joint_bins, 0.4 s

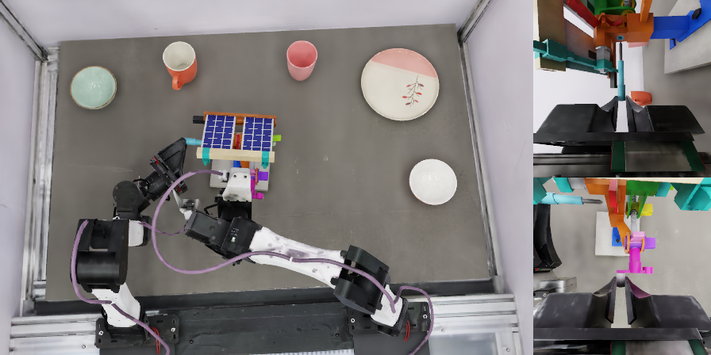R joints 66 113 94 -51 48 62, 275 43 137, 76 -10 -64, -11 -99 2, 15. L joints -4 110 31 80 49 90, 423 170 142, 60 -80 0, 1 1 -100, 15. Camera -14 -11 1441, 26 -1 -97, -5 -100 0

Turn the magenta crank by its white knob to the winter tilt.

127 123 132 119 128 127 38 128 128 128 128 128 128 0
